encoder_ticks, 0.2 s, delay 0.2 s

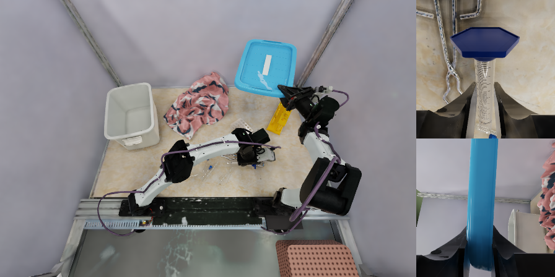R joints -19 79 47 39 -44 93, 409 -300 331, 91 41 8, 8 2 -100, 17. L joints -66 140 125 -58 8 25, 202 -171 50, -2 -32 -95, -100 5 1, 19. Camera -108 -23 859, 48 3 -87, 0 -100 -3
1834,2948,2587,2489,1552,3111,17,1294,3635,3468,1385,2139,2334,19

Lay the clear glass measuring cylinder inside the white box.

1834,2948,2587,2489,1552,3111,0,1430,3428,3308,1326,2135,2239,0
